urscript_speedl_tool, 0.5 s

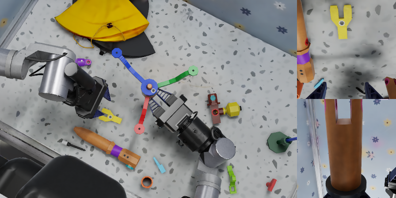R -2 1145 242, -72 0 70, -70 0 -72, 22. L -134 1153 193, 25 96 -11, 41 -1 91, 45. Camera 1317, 0 98 18, 100 0 0

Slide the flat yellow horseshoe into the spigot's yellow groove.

speedl(in_tool([0.000, 0.000, 0.000, 0.00, 0.00, 0.00]), a=5) # right
rq_move(255) # right
speedl(in_tool([0.023, -0.019, 0.094, -0.04, 0.00, -0.06]), a=5) # left
rq_move(142) # left
